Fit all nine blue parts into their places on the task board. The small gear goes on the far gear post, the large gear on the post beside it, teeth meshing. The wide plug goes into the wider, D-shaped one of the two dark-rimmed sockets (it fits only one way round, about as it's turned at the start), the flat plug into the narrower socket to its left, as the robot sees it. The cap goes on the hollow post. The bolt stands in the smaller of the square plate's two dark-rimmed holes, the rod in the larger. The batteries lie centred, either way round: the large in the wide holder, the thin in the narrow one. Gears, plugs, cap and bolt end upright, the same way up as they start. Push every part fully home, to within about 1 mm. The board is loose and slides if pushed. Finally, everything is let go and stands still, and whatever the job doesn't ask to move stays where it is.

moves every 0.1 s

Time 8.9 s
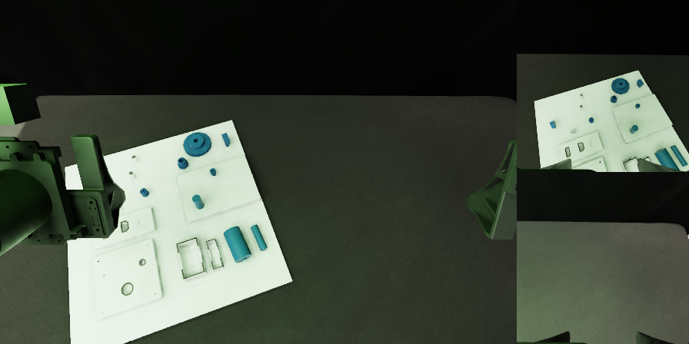C561 R570583284502568573600499498074 L445581287502565576600499498075

L514505497497497499474
L528509494495493499474
L526509494495493499487
L524518492491489498508
L519527491488483498500
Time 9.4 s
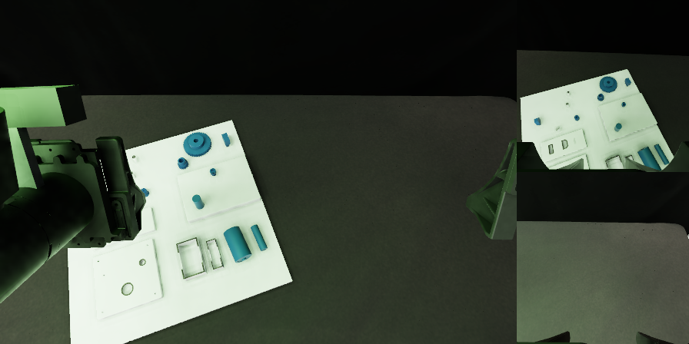C561 R570583284502568573600499498074 L456582286501566575600497502047

L518530490486482499500
L524535488486483499500
L521536488487482499500
L521537488487481500500
L513529490490485500500
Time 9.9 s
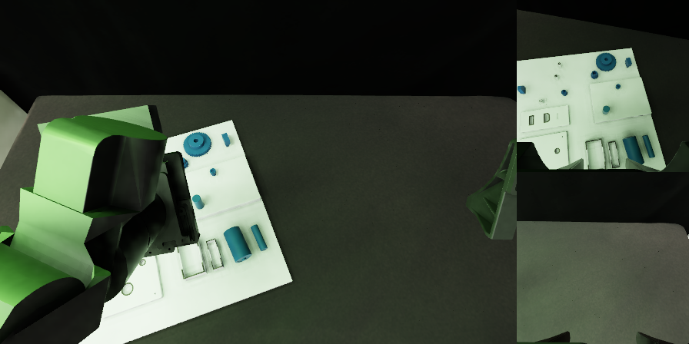C561 R570583284502568573600499498074 L468594283492577564598496517047

L512530490490485501500
L513532490491485500500
L518539490490485500500
L514533491491489501500
L511535490491489501500
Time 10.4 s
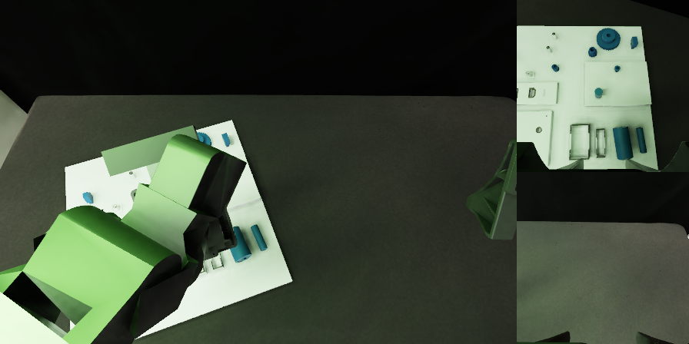C561 R570583284502568573600499498074 L476604281486582555595496531047

L510538490491488501500
L513543489490488501500
L510539489491490502500
L506536489493493502500
L503532490496495503500
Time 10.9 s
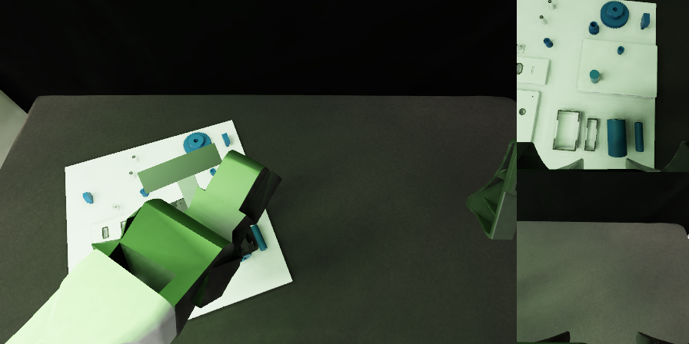C561 R570583284502568573600499498074 L481615279482586547591497540047

L502531492497496503500
L503529494498498503500
L502526496498498503500
L501522497499498503500
L501520497498499503500
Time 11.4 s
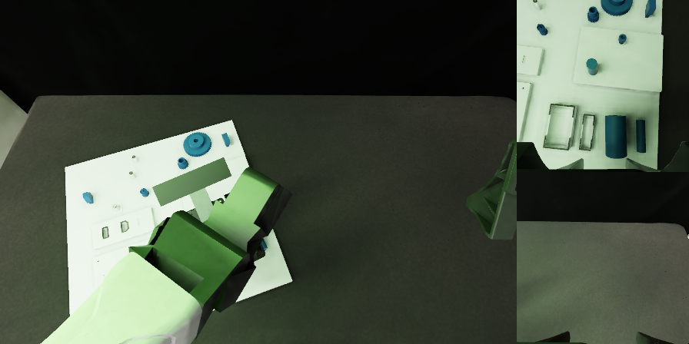C561 R570583284502568573600499498074 L484621279481587546591497542047

L500521496498499503500
L499521495498499503500
L499522494498499503500
L498518494497499503500
L497515494497499503500
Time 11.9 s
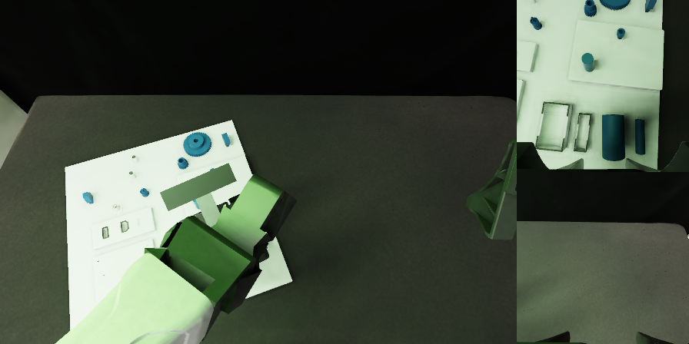C561 R570583284502568573600499498074 L485624279481587546591497542047

L496513495498499503500
L496512494498500503500
L496512494497500504500
L496512494497500504500
L496510494497500503500
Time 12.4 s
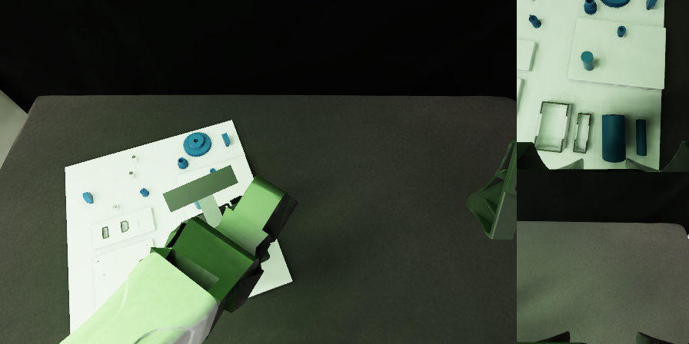C561 R570583284502568573600499498074 L485626278480587546591498542047

L496507495498500503500
L497503497
hold
hold
hold
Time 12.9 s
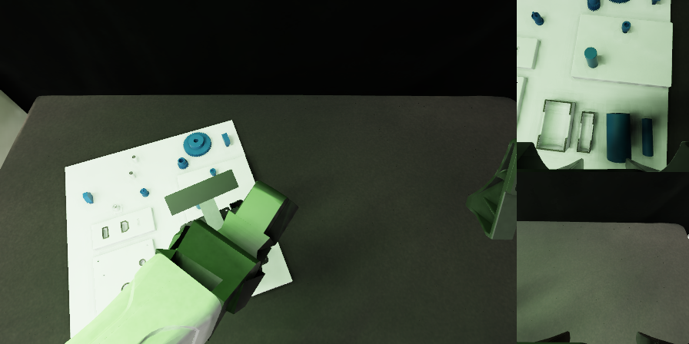C561 R570583284502568573600499498074 L484627277479587545591500542047

hold
L501504506
L502508513500499500500
L502507513
L504504518
L502505517
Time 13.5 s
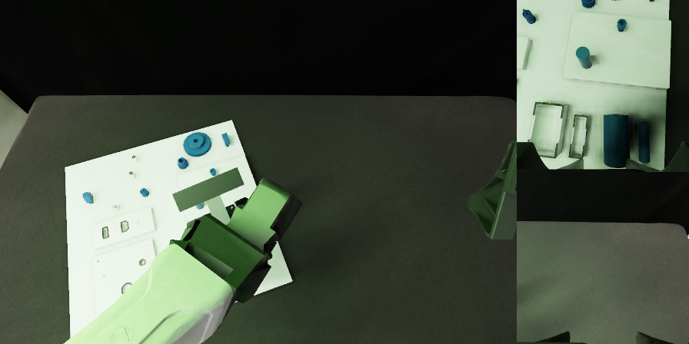C561 R570583284502568573600499498074 L486630280479587545591501542047

L501506517
L499504515
L499502513
L501499515502501498500
L502499515503501497500
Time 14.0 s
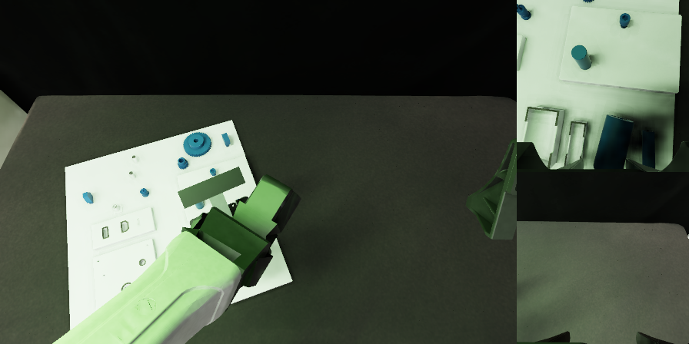C561 R570583284502568573600499498074 L485634281476588542590504543047

L502499514503501497500
L503499513503501497495
L502499511503501497495
L502499509502501498500
L501499508
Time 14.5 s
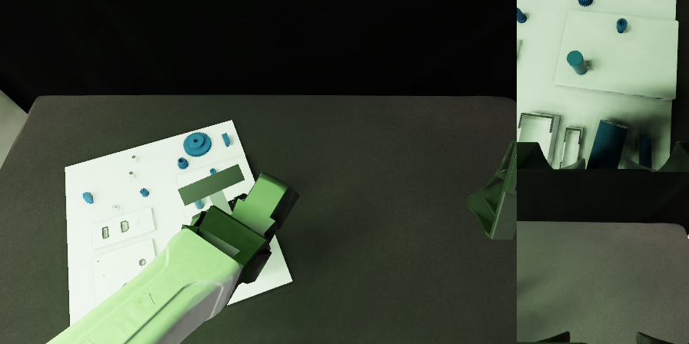C561 R570583284502568573600499498074 L485635283477587544590502544043

L501499506
L501498506
L501498507
L501498506
L501498505
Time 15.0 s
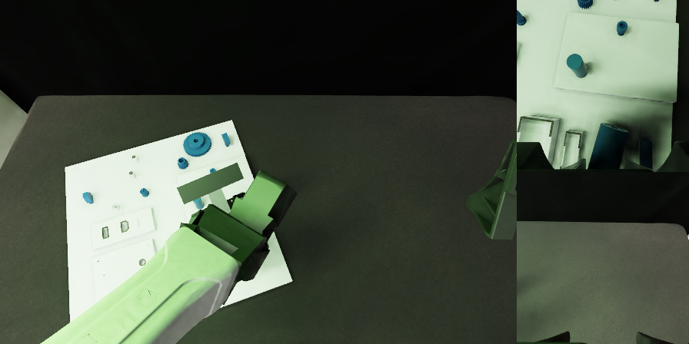C561 R570583284502568573600499498074 L484635284477587544590502544042

L503498503
L503498502
L503498501
L502498501
hold
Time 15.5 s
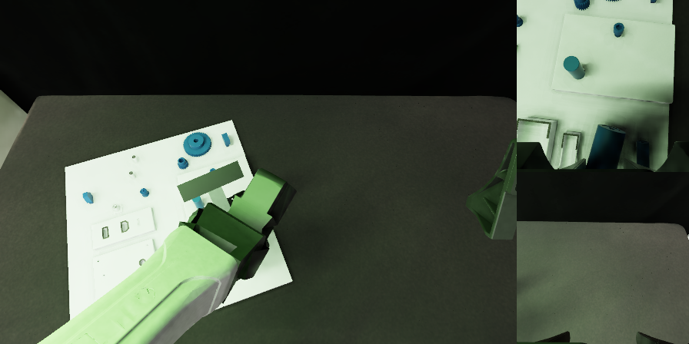C561 R570583284502568573600499498074 L485634285478587544590500543042

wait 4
L500489499500503500506
L499477497500507500506
L497474493500513500500
L493472488500518500500
L492479486501518500500
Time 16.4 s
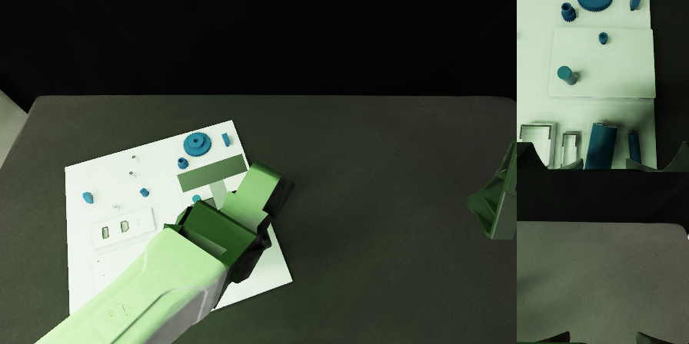C561 R570583284502568573600499498074 L486628285485587548595499532048

L490491483499516501500
L491501484498514502500
L492504485499513501500
L494501490500509500500
L496497494501505500500
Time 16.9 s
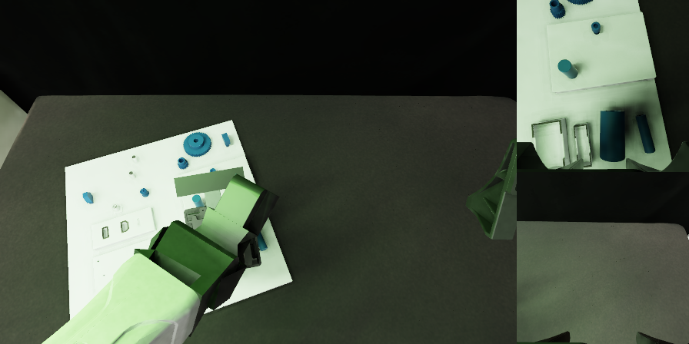C561 R570583284502568573600499498074 L483628280491588547598501517048

L499495499502503499500
L499496498
L498496498
L497496497
L497497497
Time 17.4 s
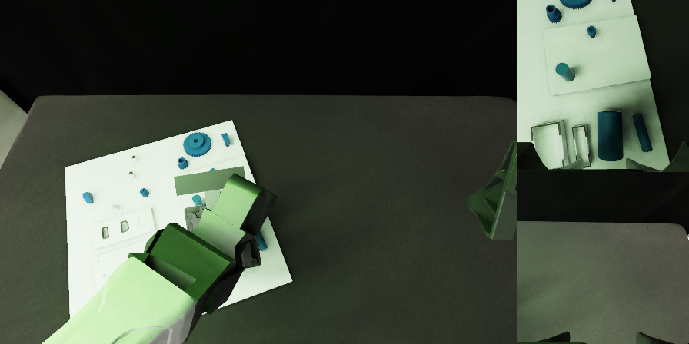C561 R570583284502568573600499498074 L483627280493587549599499515048

L498499497
L499501498
L499502499
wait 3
L501504506
L502508513
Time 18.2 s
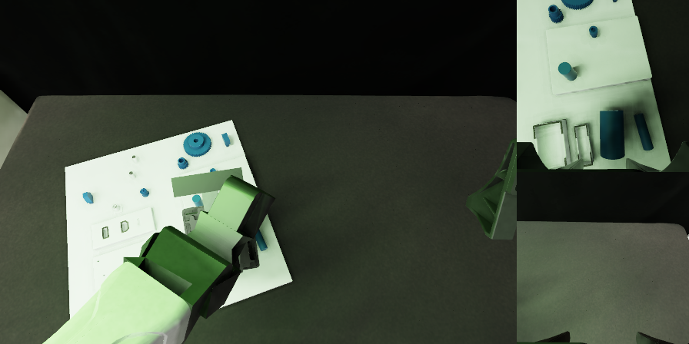C561 R570583284502568573600499498074 L482627280493587549599499515048

L502508512
L504511515499499501500
L506509516
L507507518
L506505516
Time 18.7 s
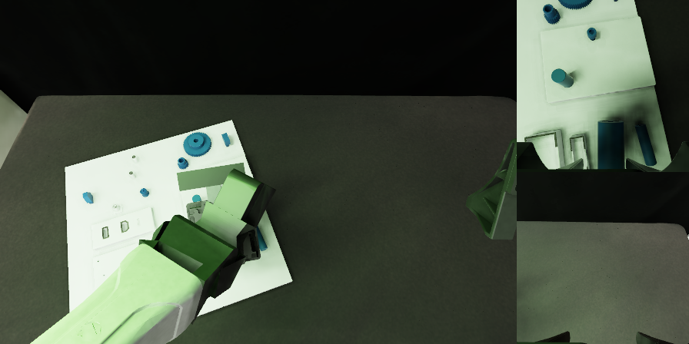C561 R570583284502568573600499498074 L483630283492587548599500516048

L505505513
L504507511
L503509510
L503509509
L503508508500500500495
